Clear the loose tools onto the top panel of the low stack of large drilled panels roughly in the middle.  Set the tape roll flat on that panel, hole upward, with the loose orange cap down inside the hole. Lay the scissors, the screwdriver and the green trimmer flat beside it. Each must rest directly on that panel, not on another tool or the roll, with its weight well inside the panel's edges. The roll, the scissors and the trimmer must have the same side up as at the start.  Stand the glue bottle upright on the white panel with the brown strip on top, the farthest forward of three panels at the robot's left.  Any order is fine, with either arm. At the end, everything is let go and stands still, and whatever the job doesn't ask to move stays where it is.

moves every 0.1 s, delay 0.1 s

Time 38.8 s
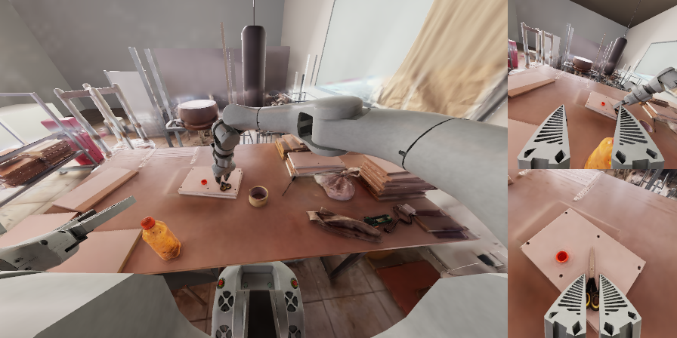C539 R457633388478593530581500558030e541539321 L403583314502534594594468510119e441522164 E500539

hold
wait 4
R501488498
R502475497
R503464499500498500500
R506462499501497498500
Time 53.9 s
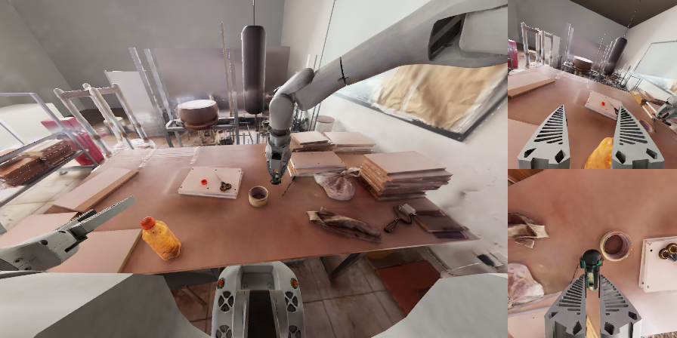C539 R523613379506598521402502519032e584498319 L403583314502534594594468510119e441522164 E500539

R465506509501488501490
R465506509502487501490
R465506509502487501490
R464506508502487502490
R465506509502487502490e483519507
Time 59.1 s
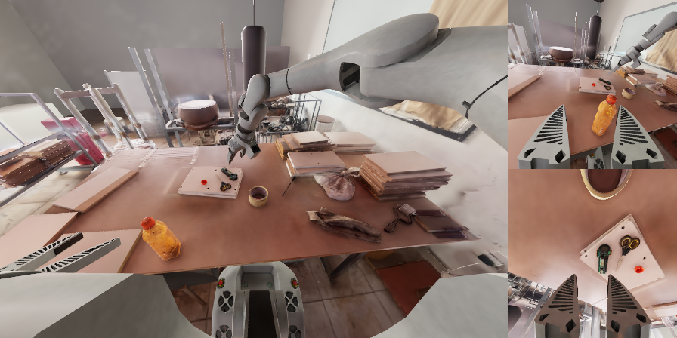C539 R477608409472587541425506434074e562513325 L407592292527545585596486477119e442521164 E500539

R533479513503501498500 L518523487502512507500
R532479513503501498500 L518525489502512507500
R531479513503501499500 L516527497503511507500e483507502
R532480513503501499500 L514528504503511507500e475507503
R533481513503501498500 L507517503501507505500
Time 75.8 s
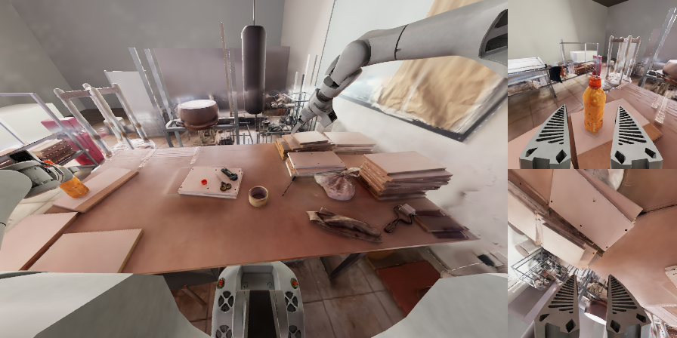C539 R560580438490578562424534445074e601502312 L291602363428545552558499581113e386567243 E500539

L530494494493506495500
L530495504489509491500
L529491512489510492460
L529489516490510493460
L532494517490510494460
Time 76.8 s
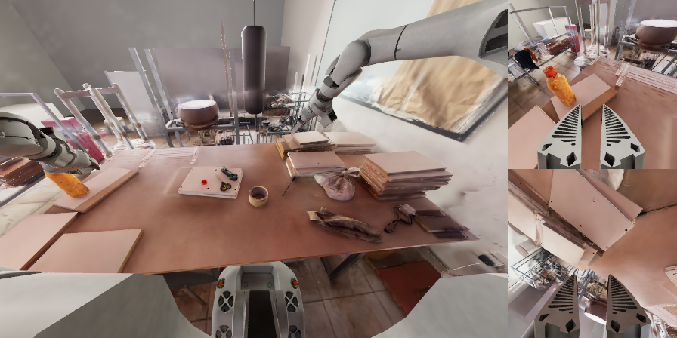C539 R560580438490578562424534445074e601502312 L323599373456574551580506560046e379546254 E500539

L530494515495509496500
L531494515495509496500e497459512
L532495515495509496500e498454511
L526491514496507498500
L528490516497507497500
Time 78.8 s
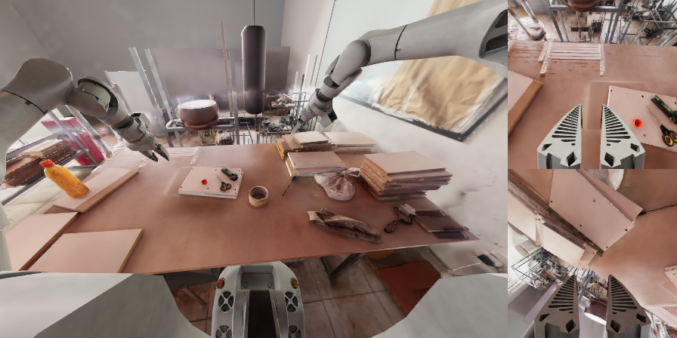C539 R560580438490578562424534445074e601502312 L390601395498590544599497510046e383523284 E500539

L524501503499504499500
L527501504499504498500e503490506
L517500503500503498500e501486502
L511490506502502498500
L508494504
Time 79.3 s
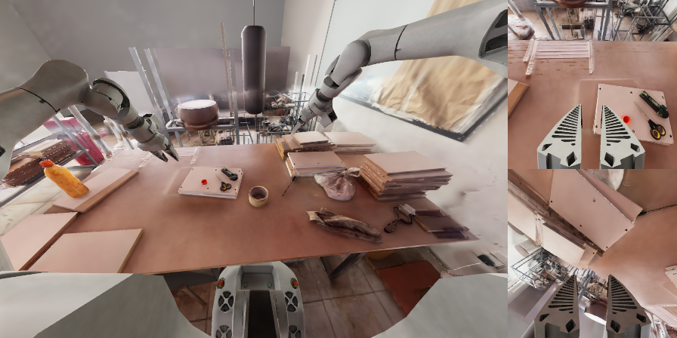C539 R560580438490578562424534445074e601502312 L398602396502590543600496505046e384520286 E500539

L512500502500502500500
L513500501e501491502
L511500501500502499500e501488502
L508491505
L506494504501501499500
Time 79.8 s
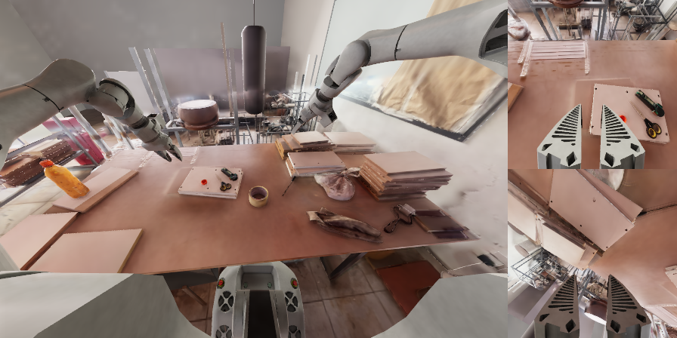C539 R560580438490578562424534445074e601502312 L403602397503590543600495502046e385518287 E500539

L507500501
L507501500
L504501499e501493501
L504500499e501492501
L501493503
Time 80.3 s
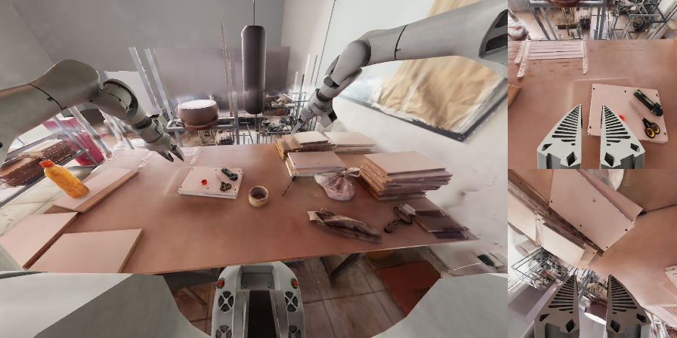C539 R560580438490578562424534445074e601502312 L405603397503591542600496501046e385517287 E500539

L501496502
hold
L500501498
hold
hold
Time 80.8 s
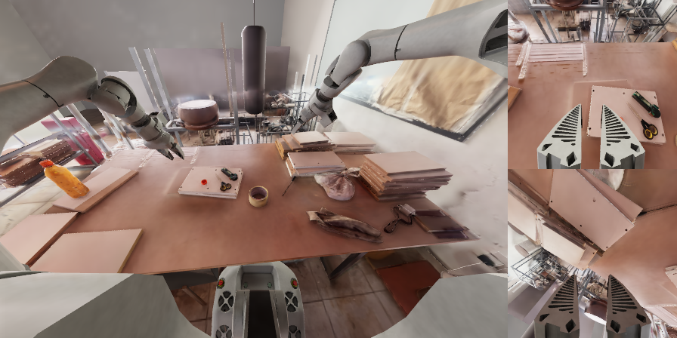C539 R560580438490578562424534445074e601502312 L405602398504590543600495501046e385516288 E500539

hold
L515501502499503499500
L530502503499505498500
L540503504499507498500
L538503504500506499500
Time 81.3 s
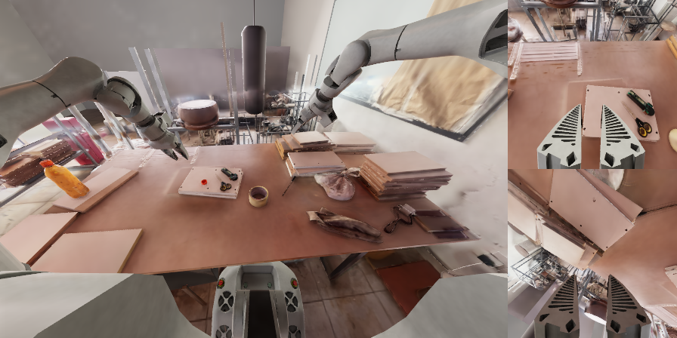C539 R560580438490578562424534445074e601502312 L413603398508591541600493497046e386516290 E500539

L539503503500506499500
L539503504500506499500e507494510
L539504503500506499500e507493511
L540494508503505499500
L540497505502505499500
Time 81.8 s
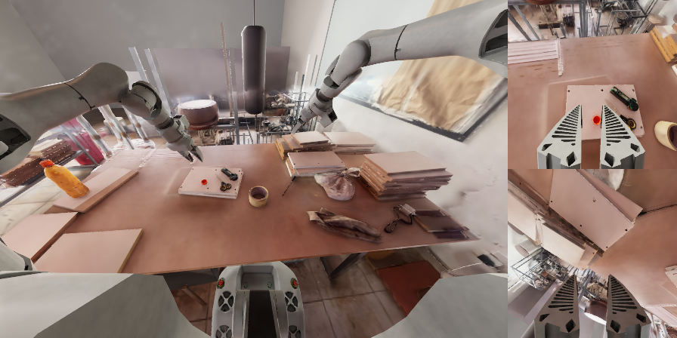C539 R560580438490578562424534445074e601502312 L432605399513591540599491487046e390515296 E500539

L539502502501505499500
L539504501501505499500
L540505500500505499500e510495512
L540506499500505500500e511494513
L540495505503504499500
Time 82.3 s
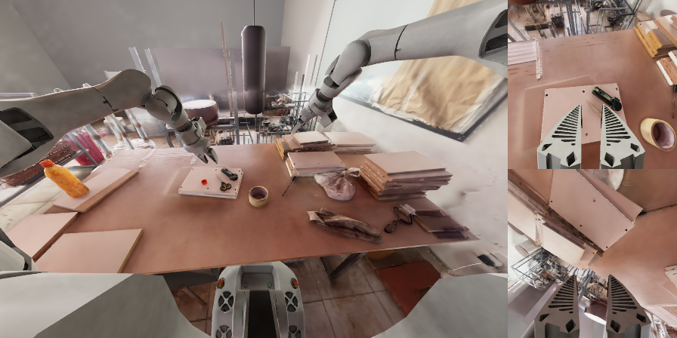C539 R560580438490578562424534445074e601502312 L450608399517591539597490479046e394516301 E500539

L540498502502504499500
L539504499501504500500
L540505498501505500500
L540505497501505499500
L539506496501504500500e513497513
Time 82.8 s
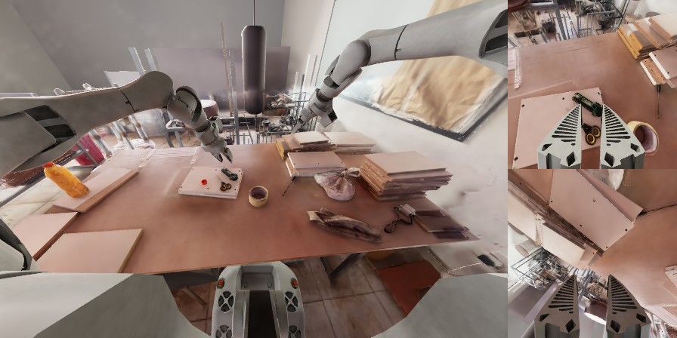C539 R560580438490578562424534445074e601502312 L469608399521589540595490472046e399516307 E500539

L538507496501504500500e515496513
L540498500502504499500
L540500499502504499500
L540504496502504500500
L539506495502504500500
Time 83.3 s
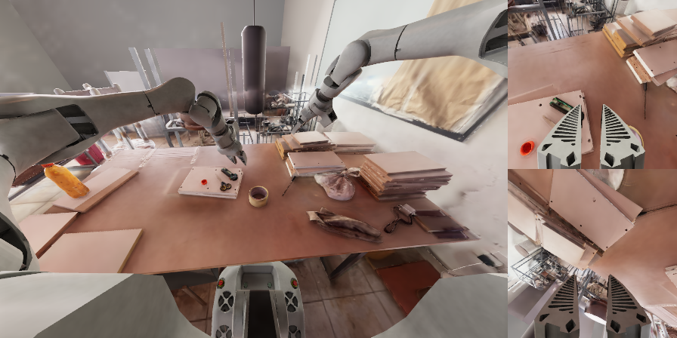C539 R560580438490578562424534445074e601502312 L487610398524588540594490466046e406516313 E500539

L539506494501504500500e519497513
L537506495502503501500e521495513
L540500498503503500500
L540501496502504500500
L539505495502504500500
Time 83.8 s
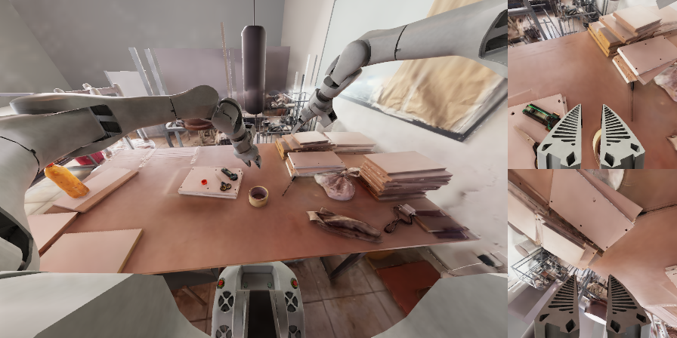C539 R560580438490578562424534445074e601502312 L505613395526588541591491460046e415516318 E500539

L537506495502503500500
L536508495502503500500e525496510
L536508495502503501500e527493510
L539500499504503500500
L539502497504504500500
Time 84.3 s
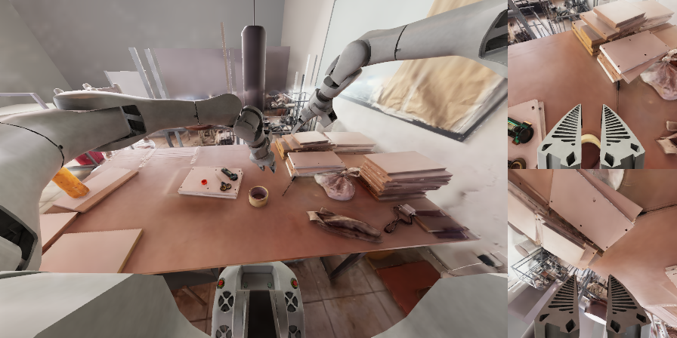C539 R560580438490578562424534445074e601502312 L523616391528586541589492455046e427516323 E500539

L536507495503504501500
L535509494502503501500e531497507
L523506497e522492504
L522500499502503500500
L522501499503503500500
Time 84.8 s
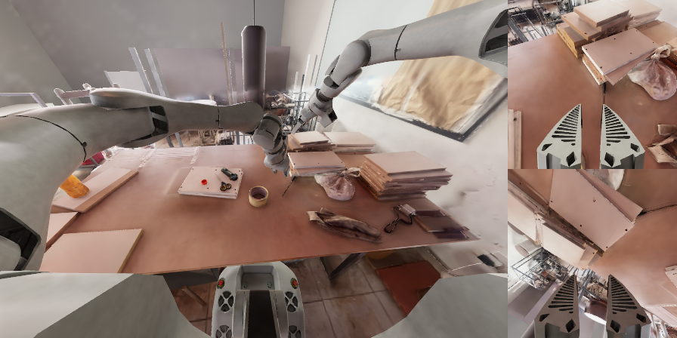C539 R560580438490578562424534445074e601502312 L536620389529586542587495451046e438515326 E500539

L522504497503503501500
L515504498e516494501
L511506499501502501500e515492500
L512501501502502500500
L511502501502502500500
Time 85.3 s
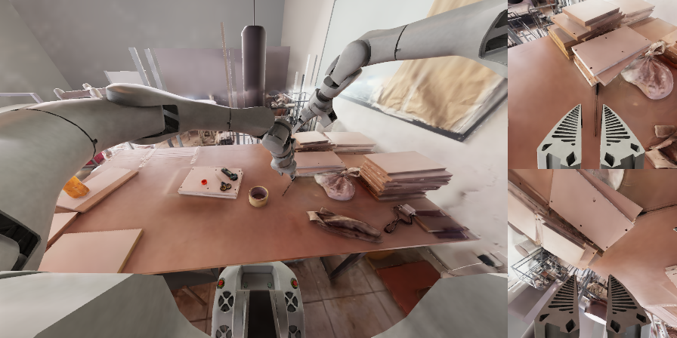C539 R560580438490578562424534445074e601502312 L543623388530585543585497447046e445514326 E500539

L509503501502502501500
L507504501e511494500
L507504500501502501500e511493499
L508499502
L508501501501502500500
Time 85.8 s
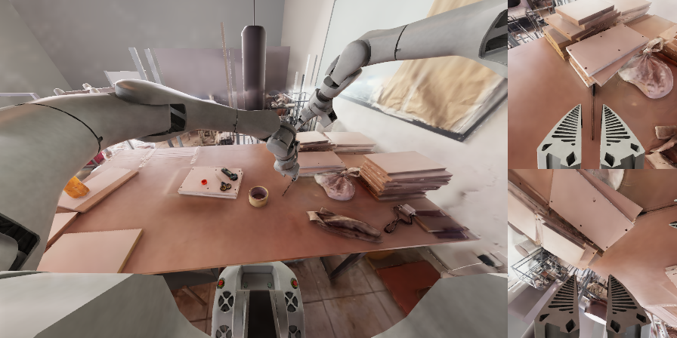C539 R560580438490578562424534445074e601502312 L546625388530585544583499445046e450513326 E500539

L505502500
L502501500
L501500501e503496499
Le503496499
L502497501
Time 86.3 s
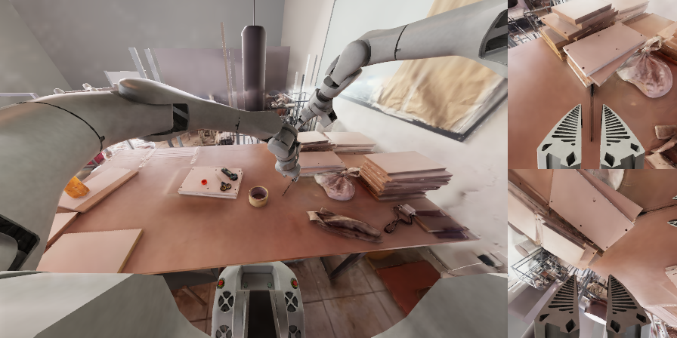C539 R560580438490578562424534445074e601502312 L547625388530585544582500443046e451513326 E500539

L502498500
hold
hold
hold
L502509502500500500473
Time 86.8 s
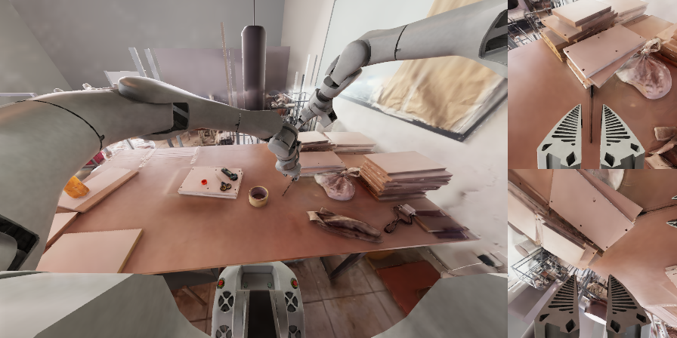C539 R560580438490578562424534445074e601502312 L547625388530584544583500444046e452513326 E500539

L503518504500499500473
L504522507500499500487
L505522507
L505520507
L505519507
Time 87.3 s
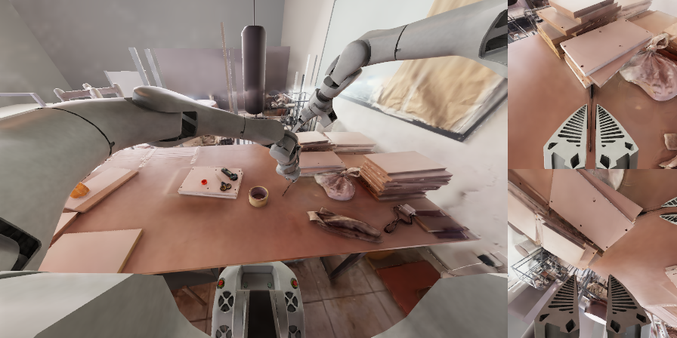C539 R560580438490578562424534445074e601502312 L549634391530585544583499445018e456517326 E500539

L504516507
L504514506
L503512505
L502511504
L501509503
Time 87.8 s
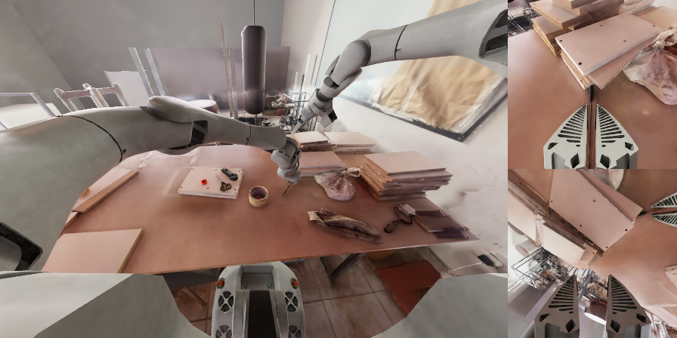C539 R560580438490578562424534445074e601502312 L551639394530584544584499445018e461521326 E500539

L501507501
L500505500
L499503500
L498502500500500501481
L498502500500501501481
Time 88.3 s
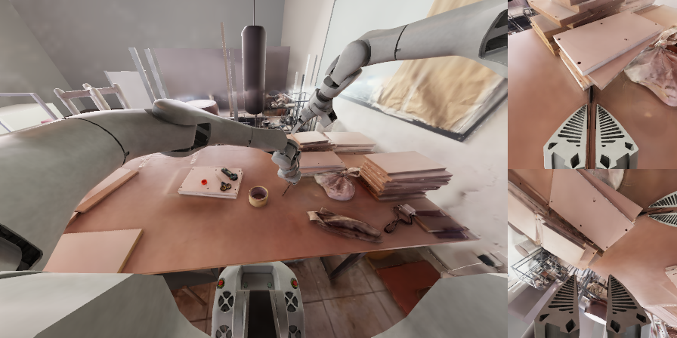C539 R560580438490578562424534445074e601502312 L552640394530584544584499445004e462522325 E500539

L498503499500501501495
L498502499
L498502499
L498502499
L496496497
L494490494
